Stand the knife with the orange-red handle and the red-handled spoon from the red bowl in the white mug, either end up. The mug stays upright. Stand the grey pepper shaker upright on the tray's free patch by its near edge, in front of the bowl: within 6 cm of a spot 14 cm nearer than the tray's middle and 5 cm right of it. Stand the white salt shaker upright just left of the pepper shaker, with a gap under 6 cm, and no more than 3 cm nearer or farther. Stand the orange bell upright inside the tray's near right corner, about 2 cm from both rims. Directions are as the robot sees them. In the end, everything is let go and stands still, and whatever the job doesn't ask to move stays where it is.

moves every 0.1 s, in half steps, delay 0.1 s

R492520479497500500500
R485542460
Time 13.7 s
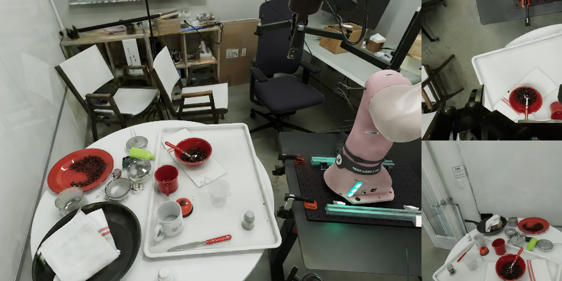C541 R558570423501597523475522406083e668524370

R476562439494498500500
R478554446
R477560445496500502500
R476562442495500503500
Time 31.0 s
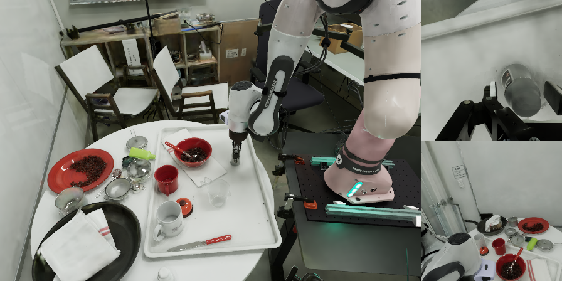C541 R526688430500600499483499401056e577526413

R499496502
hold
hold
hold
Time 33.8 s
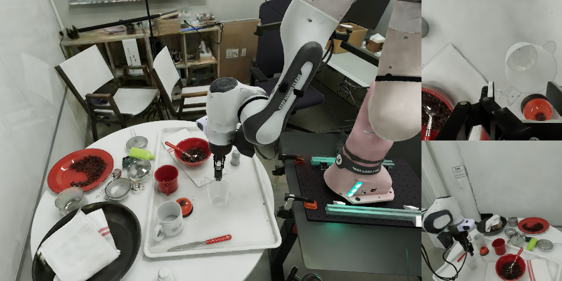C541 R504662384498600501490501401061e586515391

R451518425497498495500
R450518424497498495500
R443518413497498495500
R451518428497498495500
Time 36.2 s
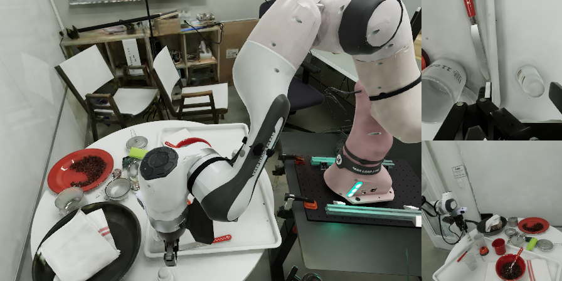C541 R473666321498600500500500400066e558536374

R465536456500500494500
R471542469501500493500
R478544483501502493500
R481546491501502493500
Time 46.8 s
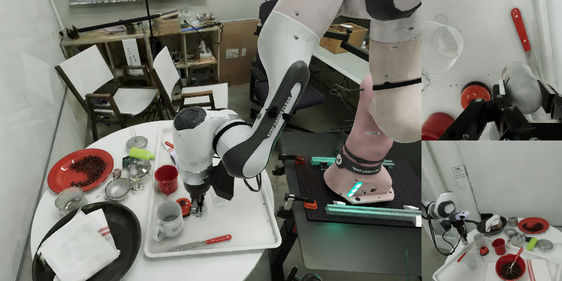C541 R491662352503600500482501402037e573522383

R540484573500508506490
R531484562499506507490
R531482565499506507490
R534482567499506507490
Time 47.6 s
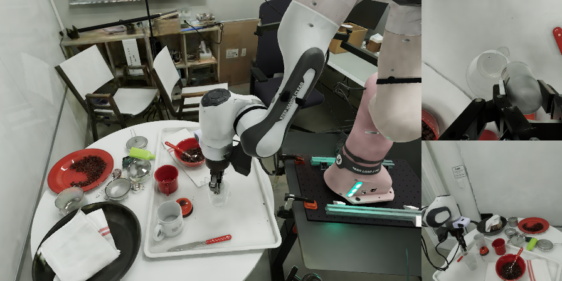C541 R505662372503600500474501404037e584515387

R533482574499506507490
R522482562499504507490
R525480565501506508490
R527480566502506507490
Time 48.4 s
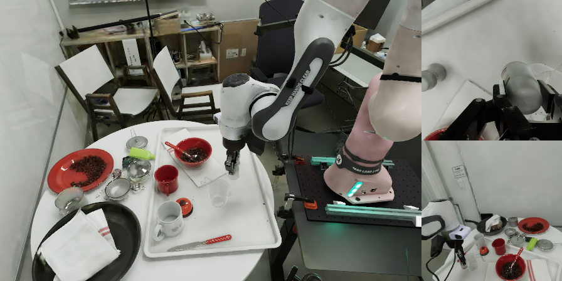C541 R519662392503600500465501406037e594511388

R528494575502512507490
R520494563502510507490
R515510559502506507490
R512526556501502508490
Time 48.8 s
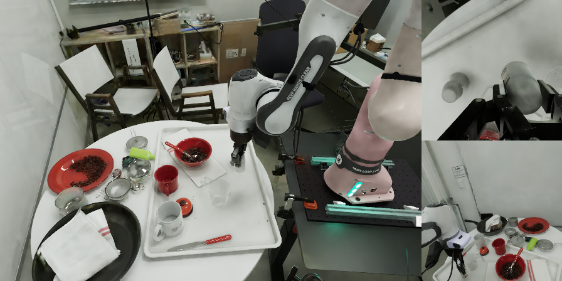C541 R526664401503600500459501409037e596511389

R514542560500500506490
R505540549
R494556540
R482564530502496504490
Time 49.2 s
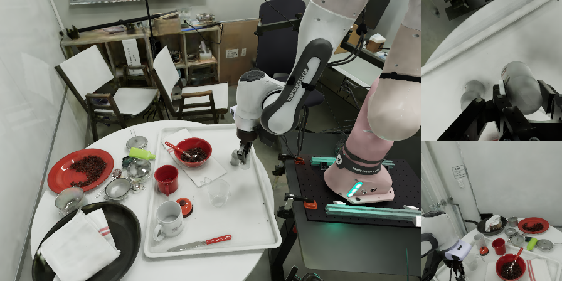C541 R532669408502600499456500410037e595512393

R479570524502496504490
R477570520
R474562514
R467542511
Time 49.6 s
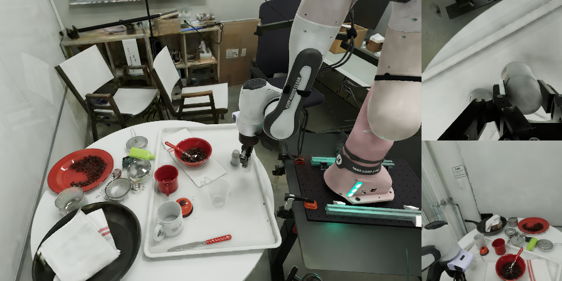C541 R534677411502600499458500409037e587515398

R462534510
R461528508
R462526510
R462526510
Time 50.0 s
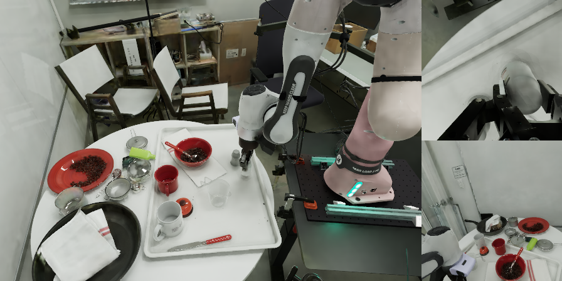C541 R534682411502600499458500409037e582518400

R464524511
R464524511
R465524509
R465524509
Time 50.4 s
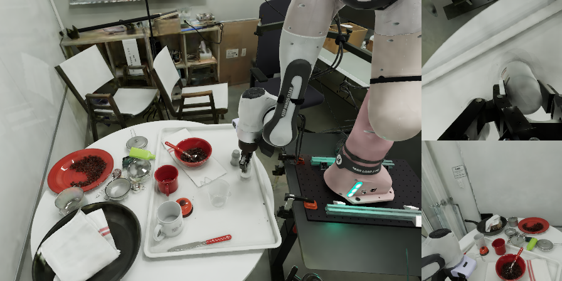C541 R534685411502600499458500409037e579520401

R465518509
R465514509
R464510511
R465506509
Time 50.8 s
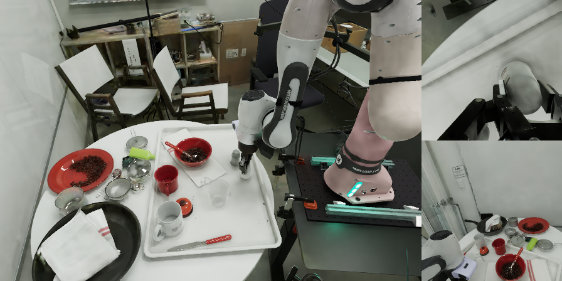C541 R534687411502600499458499409037e577521402

R465506509
R467506511
R471506509
R482506505
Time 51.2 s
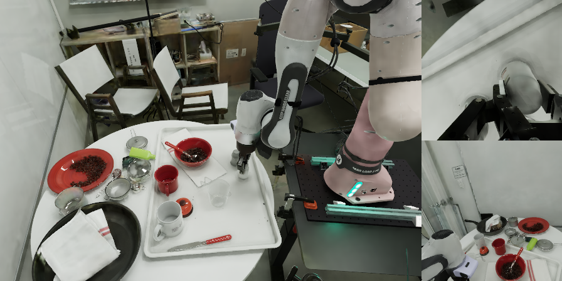C541 R532687412501600500458500409037e577522402

R490506502
hold
hold
R503498500
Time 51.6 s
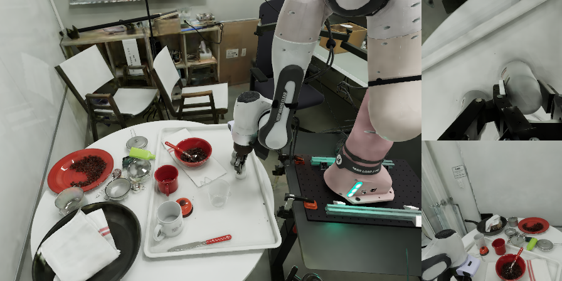C541 R530688412501600500458500409037e575523402

R503496500
R503496500
R503496500
R503496500
R503496500
R503496500
R503496500
R503496500
R503496500
R503496500
R503496500
R503496500
R503496500
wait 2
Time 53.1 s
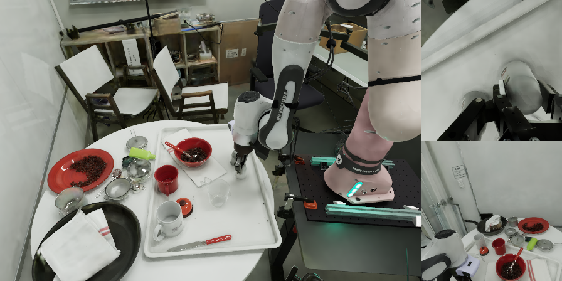C541 R530688412501600500458500409037e575523402

hold
hold
hold
hold
R499500502500500500519
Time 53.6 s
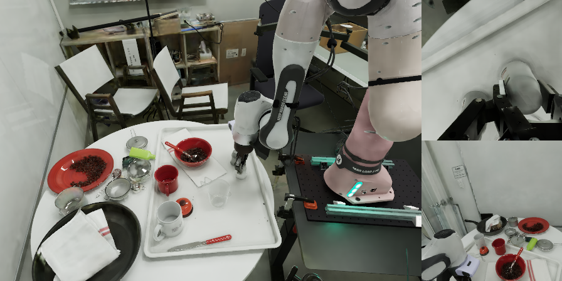C541 R530687412500600500458500409037e575523401

R499500502500500500519
R499500502500500500519
R499500502500500500512
hold
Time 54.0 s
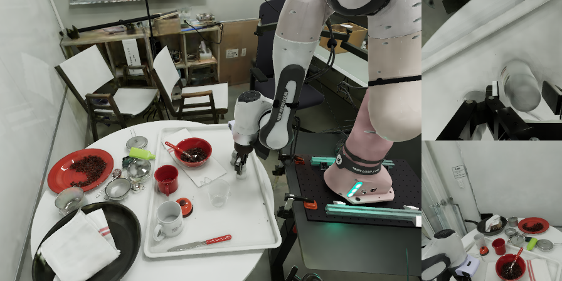C541 R530687412500600500458500409054e575523401

hold
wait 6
R500464500
R500428500
R473402479
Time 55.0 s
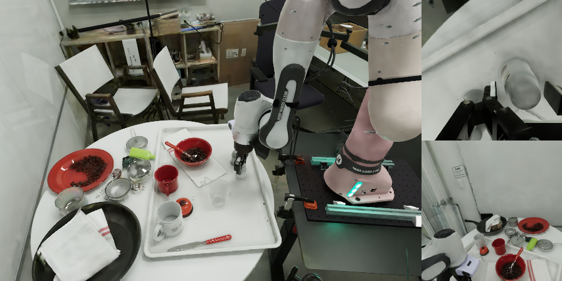C541 R529686412500600500457500410056e577522401

R450388456498498499500
R443410444499480504505
R441440443498464509505
R440472444498454511507
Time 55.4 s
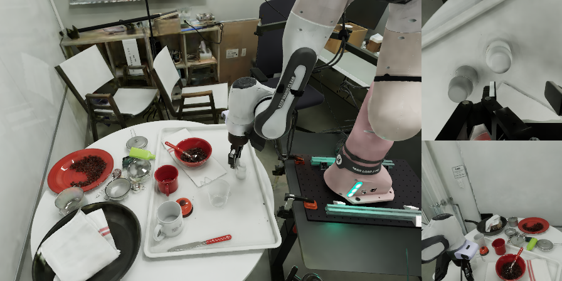C541 R522672408498600501461500408060e586515396

R436492446498452511500
R448502459498464509500
R436506455498466509500
R427512449496466510500
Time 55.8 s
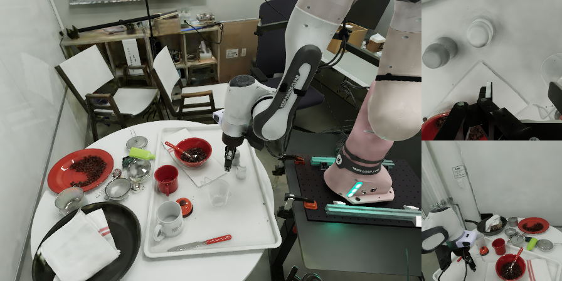C541 R514668401492600500481499402065e588514394

R418516442496464510500
R409520434496462510509
R408522429496460510509
R408522429496460510506
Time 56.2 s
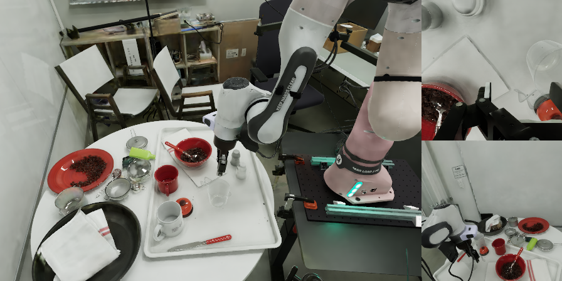C541 R505667395487599499498499400071e584516394

R406522428495458512500
R405524430497456513500
R420524440496462510500
R425528442498458511508
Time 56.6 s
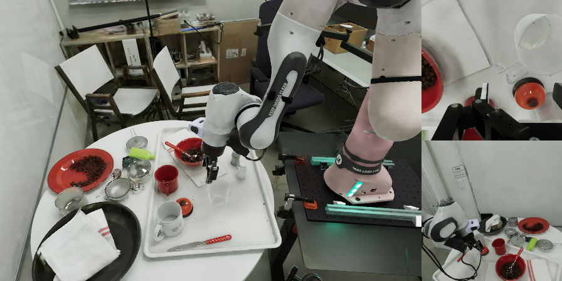C541 R493667387482598496518499402074e579519395

R430530444497454513508
R427540441495462512507
R427550441495472509500
R431554445496482505500
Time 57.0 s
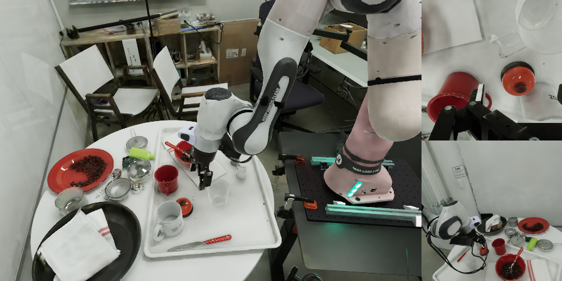C541 R484668381478597492536501407082e573523397

R439554449497486503500
R454556462497490503500
R469556475499494502500
R479554484
